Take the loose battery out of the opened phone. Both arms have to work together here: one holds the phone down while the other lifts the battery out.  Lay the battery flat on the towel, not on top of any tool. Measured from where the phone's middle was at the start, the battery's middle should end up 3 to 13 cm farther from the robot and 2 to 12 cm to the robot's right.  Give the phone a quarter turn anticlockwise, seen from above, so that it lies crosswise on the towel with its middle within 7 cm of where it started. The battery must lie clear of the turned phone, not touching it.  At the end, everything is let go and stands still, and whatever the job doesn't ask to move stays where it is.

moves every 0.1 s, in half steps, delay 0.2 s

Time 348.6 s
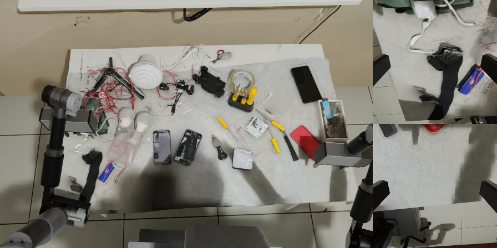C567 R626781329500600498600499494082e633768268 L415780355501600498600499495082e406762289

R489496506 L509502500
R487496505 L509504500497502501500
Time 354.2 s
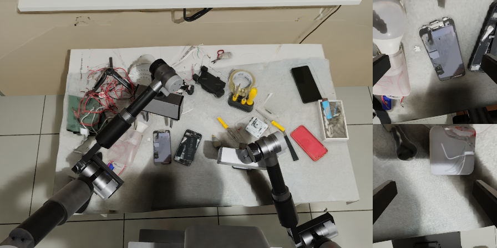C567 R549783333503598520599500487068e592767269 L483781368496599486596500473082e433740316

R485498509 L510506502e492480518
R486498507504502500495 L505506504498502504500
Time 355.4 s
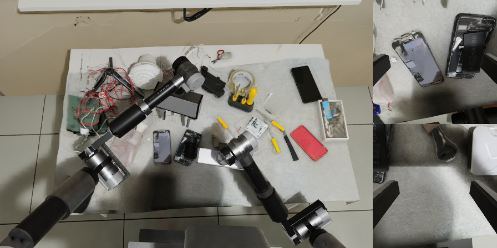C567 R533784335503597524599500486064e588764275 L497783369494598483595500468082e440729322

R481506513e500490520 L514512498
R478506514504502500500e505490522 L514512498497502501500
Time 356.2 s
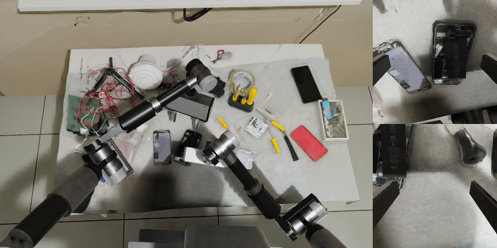C567 R523788338504596527599500485062e585762278 L506787369494598481594499465082e445723324

R487510518 L510518493
R488508517 L507518494
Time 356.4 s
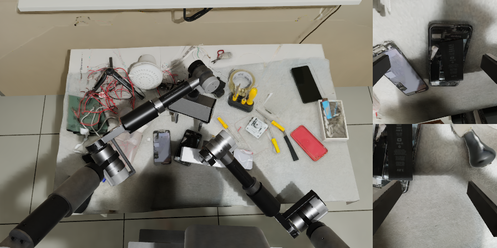C567 R522789339504596528599500485059e585761280 L508788368494598481593499464082e447723324

R491508516e506490520 L506516496499502502500
R493506516e509488524 L504516495e508490501
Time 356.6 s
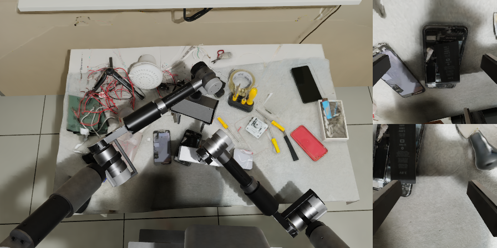C567 R520791340504596528599500485058e585760280 L510789368494598481593499464082e448722324

R494504517504502500500 L504514495
R496504514 L501512498
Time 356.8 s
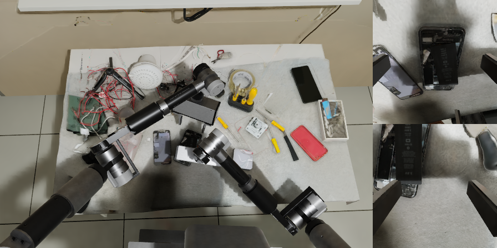C567 R518792341504596528599501485058e584759282 L511791367493598481593499463082e450722323

R497504512 L502512496
R496504514e507488523 L502512496
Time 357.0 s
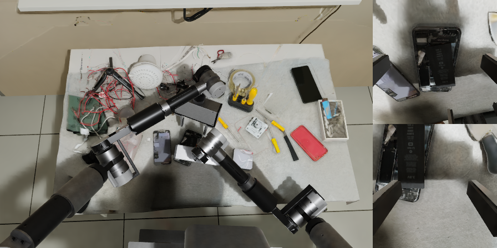C567 R517793342504596529599501484058e585759282 L512792366493598481593499463082e450721324

R497502512e510486526 L499512497
R500500515 L499510497
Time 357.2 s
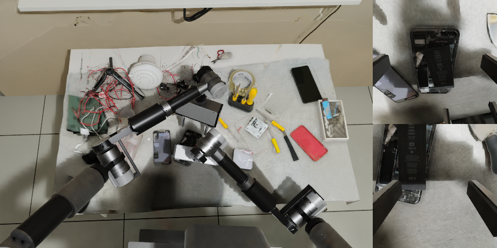C567 R516794342504596529599501484058e584759283 L513793366493598481593499463082e451721323

R499502513 L499510497
R500502511 L498510499
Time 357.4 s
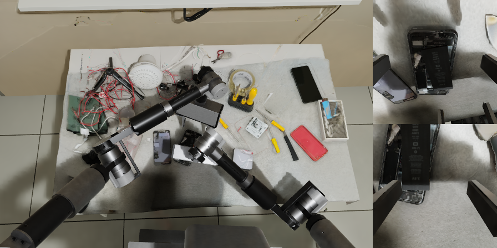C567 R515794343504595529599501484058e585758285 L514793366493598481593499463082e452721323

R500500511 L496508498
R500500511e508488521 L496508498
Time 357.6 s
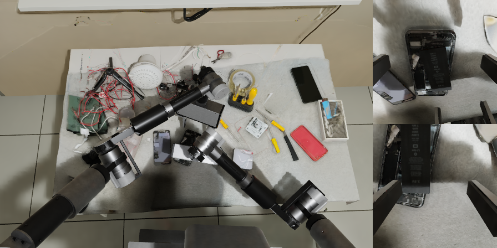C567 R515795344504595529599500484058e585757285 L515794366493598481593499463082e452721323

R500500509e511486525 L496508498
R503498512 L496508498
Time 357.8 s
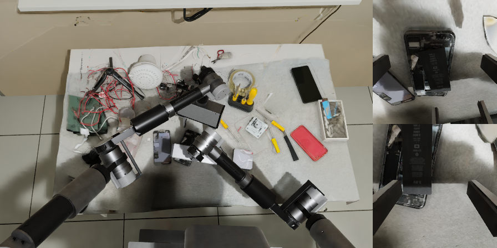C567 R514795344504596529599501484058e585757286 L515794366493598481593499463082e453721323

R503498512 L496508498
R501498512 L496508498
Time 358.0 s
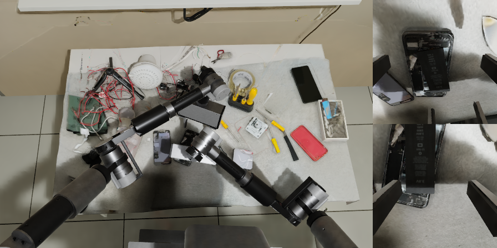C567 R514796344504595529599501484058e586756288 L515794366493598481593499463082e453721323

R500498509 L496508498
R502498510e507488519 L495508498
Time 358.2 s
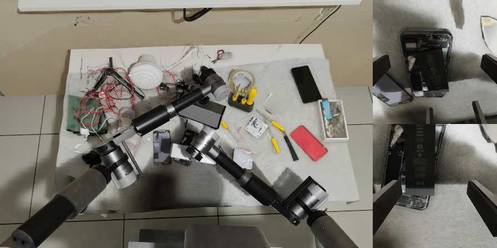C567 R514796344504595530599500484058e586756288 L516795366493598481593499463082e453721323

R501498512e510486522 L495508498
R502498514 L496508500
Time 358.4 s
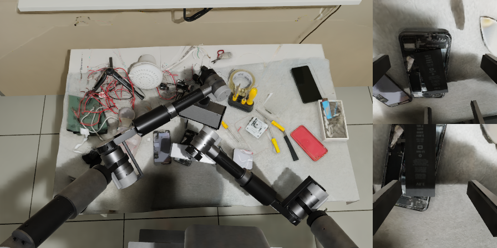C567 R513796344504596529599501484058e586756288 L516795365493598481593499463082e454721322

R502500510 L496508500
R500498509 L496506498
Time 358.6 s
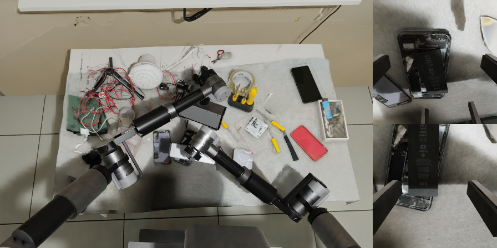C567 R513796345504595529599501484058e586755290 L516795365493598481593499463082e454721322

R500498509 L496506498
R502498510e507488519 L496508500
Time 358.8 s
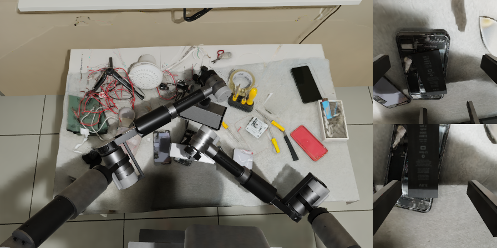C567 R513797345504595529599500484058e586755290 L517796365493598481593499463082e454721322

R503498508e508490517 L494506499
R506496511 L492504499
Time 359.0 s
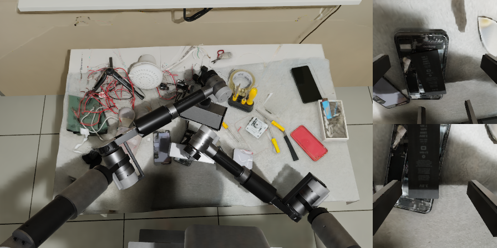C567 R512797345504596529599501484058e586754291 L517796365493598481593499463082e455721322

R505496509 L491506500
R503496508 L493506501
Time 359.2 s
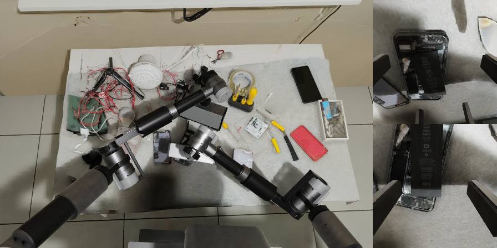C567 R512797345504596529599501485058e587753292 L517796365493598481593499463082e455721322

R503496508 L496504500
R503498503
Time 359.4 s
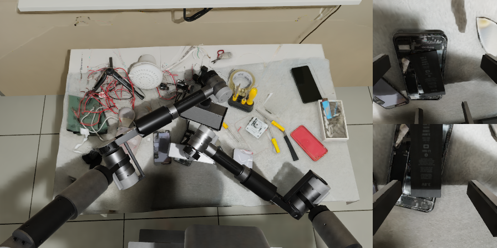C567 R512797345504596529599501484058e587753292 L517796365493598481593499463082e455721322

R503498503
hold
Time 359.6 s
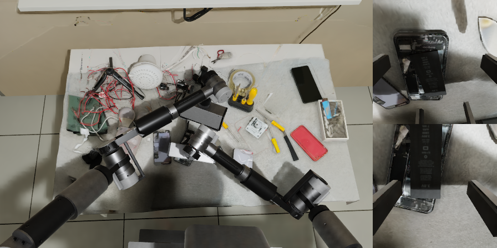C567 R512797345504595529599501484058e587753292 L517796365493598481593499463082e455721322

hold
hold
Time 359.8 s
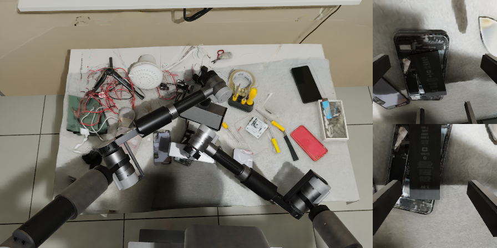C567 R512797346504595530599501484058e587753292 L517796365493598481593499463082e455721322

hold
R499500502
R499502502 L498502499
R499502502 L496504498497500501500
R499504502 L494504499
R497504503 L497502501
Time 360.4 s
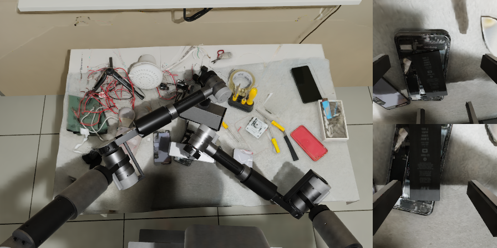C567 R512797346504595530599501484058e587753292 L516797365493598480593500463082e455721322

R497504501 L497502501
R499504502 L497502501
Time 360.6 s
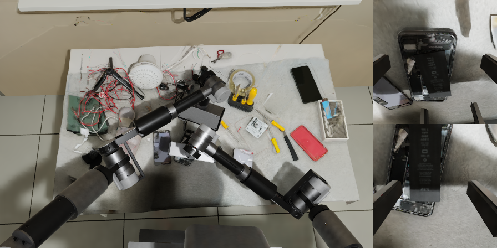C567 R513797346504595530599501484058e587753292 L515798365492598480593500463082e455721322

Re501492512 L498502499
R499502502e503492512 L498502499501502498500
